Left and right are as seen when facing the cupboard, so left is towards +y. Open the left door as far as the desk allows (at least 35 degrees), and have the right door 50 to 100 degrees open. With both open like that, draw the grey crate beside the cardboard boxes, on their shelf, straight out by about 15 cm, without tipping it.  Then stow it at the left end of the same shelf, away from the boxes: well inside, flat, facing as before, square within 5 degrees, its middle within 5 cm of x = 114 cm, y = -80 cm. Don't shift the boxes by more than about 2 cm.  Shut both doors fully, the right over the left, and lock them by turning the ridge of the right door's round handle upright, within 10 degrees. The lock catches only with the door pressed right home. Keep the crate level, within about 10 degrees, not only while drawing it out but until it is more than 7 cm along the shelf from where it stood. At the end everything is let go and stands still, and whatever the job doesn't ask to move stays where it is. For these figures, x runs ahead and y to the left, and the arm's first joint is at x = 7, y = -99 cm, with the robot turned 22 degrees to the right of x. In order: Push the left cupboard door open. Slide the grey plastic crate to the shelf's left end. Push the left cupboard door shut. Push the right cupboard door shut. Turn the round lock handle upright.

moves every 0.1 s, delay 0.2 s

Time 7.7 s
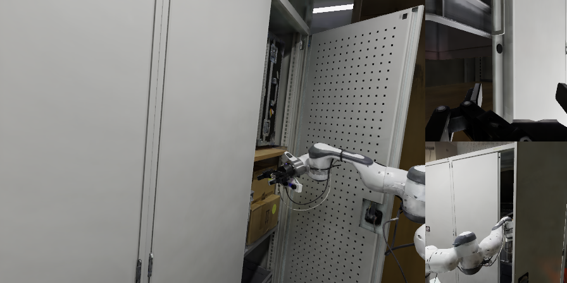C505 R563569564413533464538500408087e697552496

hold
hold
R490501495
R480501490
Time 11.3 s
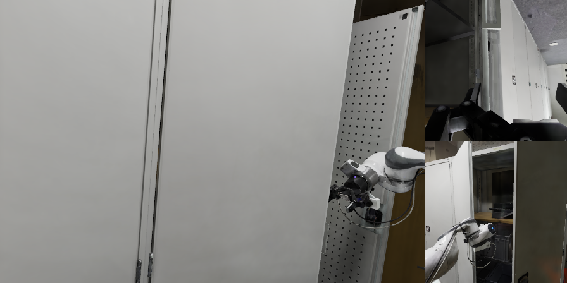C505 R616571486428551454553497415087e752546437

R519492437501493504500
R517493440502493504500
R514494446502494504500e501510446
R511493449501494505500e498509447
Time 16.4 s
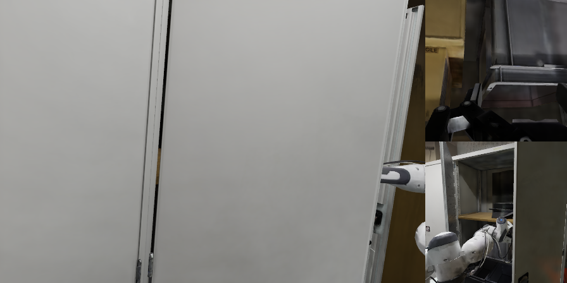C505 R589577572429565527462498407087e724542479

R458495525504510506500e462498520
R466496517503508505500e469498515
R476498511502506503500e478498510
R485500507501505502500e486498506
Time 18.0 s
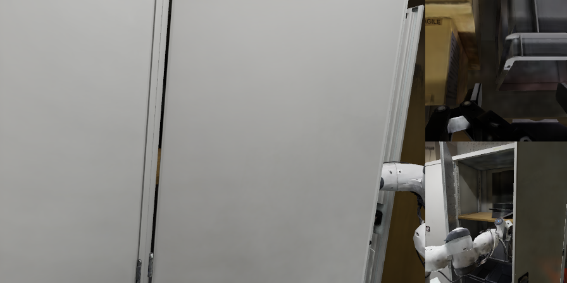C505 R571575583429556542449499414087e708543489

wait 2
R491504505500500500461
R481508511500500500461
R468512518500500500463
R459514523500500501473
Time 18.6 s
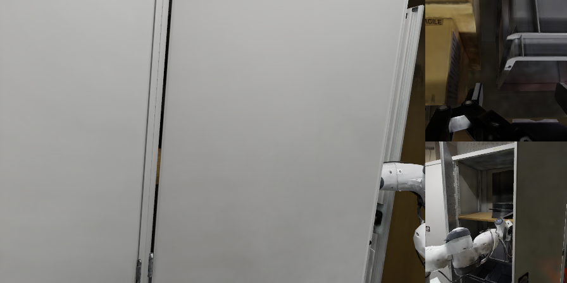C505 R571575584429556542449500414086e708543489

R456515525500500501482
R458516526500500502491
R467519523
R476523519
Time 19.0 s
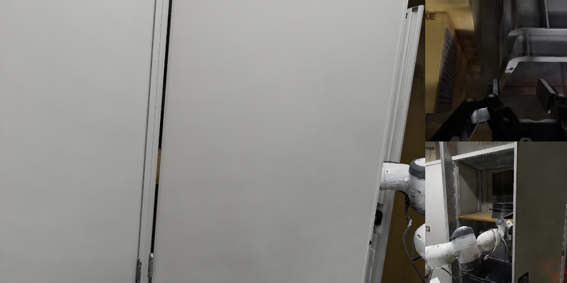C505 R561579589430557543448501414048e697545494

R483526515
R487528512
R489527510
R488527508
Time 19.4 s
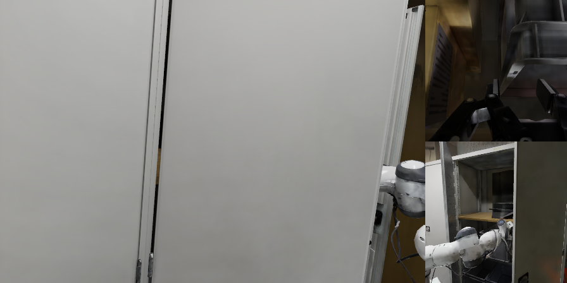C505 R554584593430557544447501415048e689548497

R490520506
R492515504
R494510502
R496508502
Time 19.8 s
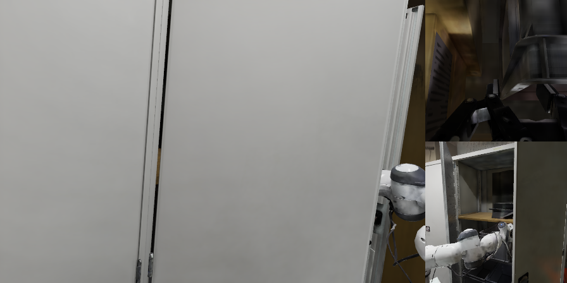C505 R552589595430557544447500415048e686552498

R496508501
R496507501
R496505500
R497502499
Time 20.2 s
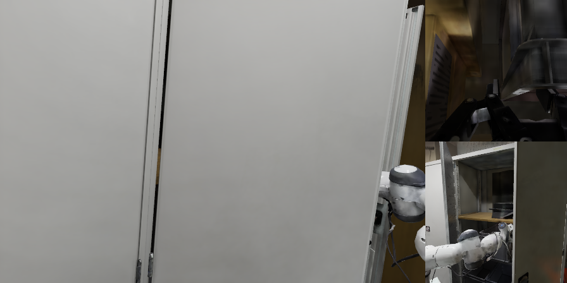C505 R552590596430557544447500415048e686553498

R499501499
R500500498
hold
hold
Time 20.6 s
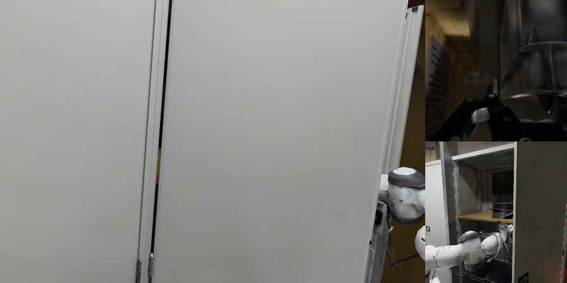C505 R550591596428555543449500414048e685556499

hold
hold
hold
hold
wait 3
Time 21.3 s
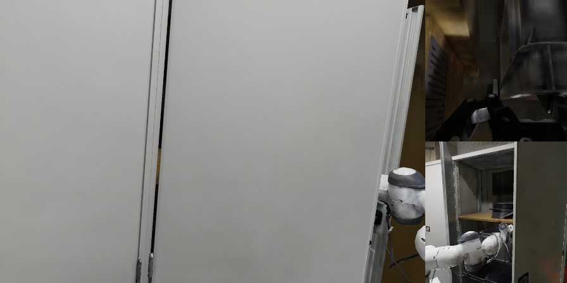C505 R550591596428555542449500414048e685556499

hold
R501500499500500499460
R501500499500500499460
R501500499500500499460
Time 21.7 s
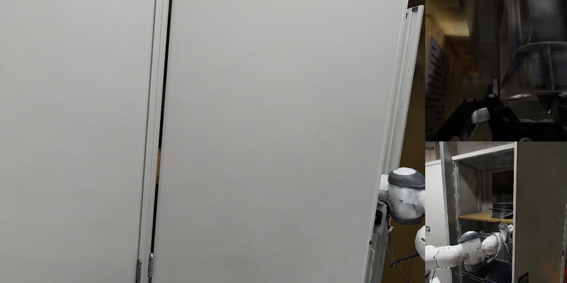C505 R550591596429556542449500414047e685556499

R501500500500500500464
R502500500500500500473
R502500500500500500483
R501500500500500500485
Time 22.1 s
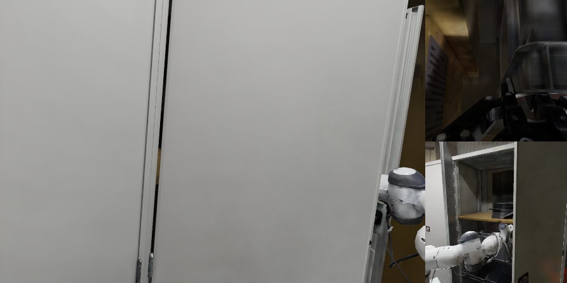C505 R550591596429556542449500414018e685556499

R501500500500500500485
R501500500500500500485
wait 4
R504498498
R506496497
R511493494
R515491491
R520489488500499500490
R524486486
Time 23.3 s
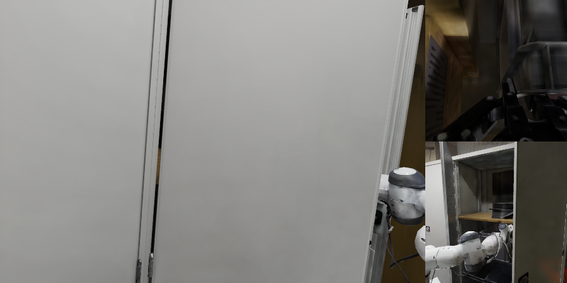C505 R550591596429556542449500414015e685556499

R529487483
R532487480501499500490
R534487477
R536487474501498500490
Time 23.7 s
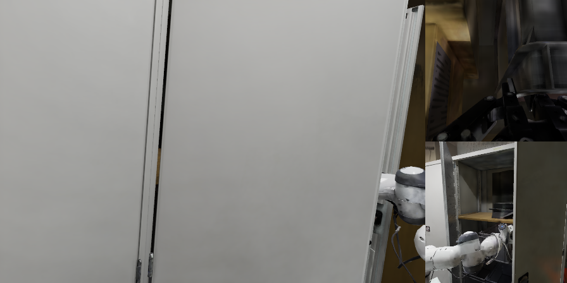C505 R556591593429557541450499414016e692554497

R537487471
R538486470
R537486468
R537486467
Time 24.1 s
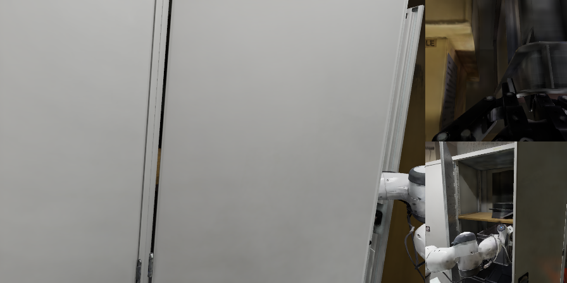C505 R567591588429557540450499413016e703551494

R535486468
R531486470
R523486476
R517485480503499501490
